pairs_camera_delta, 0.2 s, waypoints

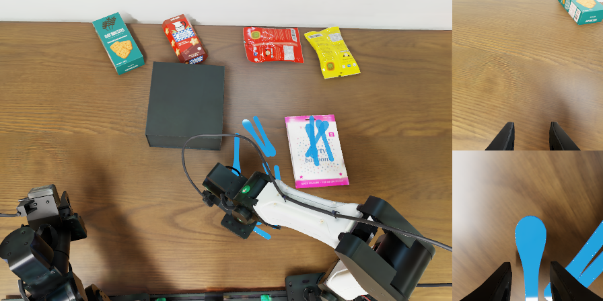R 35 161 905, -8 33 94, 52 -79 32, 28. L -340 98 775, -23 -66 72, 97 -20 13, 25. Camera 924, 7 -34 -94

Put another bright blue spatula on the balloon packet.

R: position x=+4 y=+8 z=+13 rotation rx=-1.0 ry=+1.3 rz=-1.1 | L: position x=+0 y=+0 z=+0 grip=+1
